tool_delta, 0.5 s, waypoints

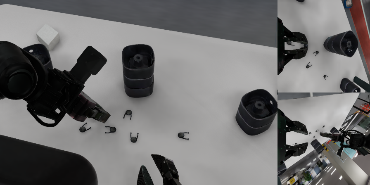R 25 852 392, -30 29 91, 61 -68 41, 34. L -95 924 569, 36 87 34, 71 -3 -70, 15. Camera 951, 0 83 56, 100 0 0

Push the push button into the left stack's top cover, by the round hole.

R503498512500500500501 L505574470479504422485
